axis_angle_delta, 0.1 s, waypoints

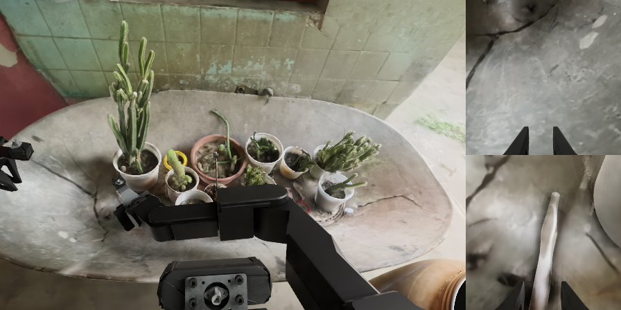R 409 234 43, 44 51 -74, 69 -72 -8, 26. L 368 416 251, 0 -18 -98, -100 -2 0, 17. Camera 46 8 720, 64 -12 -76, -9 -99 8

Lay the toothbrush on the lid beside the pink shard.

right position: -0.2 -0.2 -0.4; rotation: -0.20 0.91 0.36 1.2; gripper: 0.0
left position: 0.0 -0.1 0.0; rotation: -0.06 -0.88 -0.47 0.8; gripper: 1.8
